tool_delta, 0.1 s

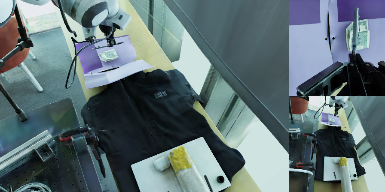R -151 707 801, -7 97 21, -31 -23 92, 8. Camera 862, 0 81 59, 100 0 0

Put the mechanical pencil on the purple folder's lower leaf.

R507529524500500498492
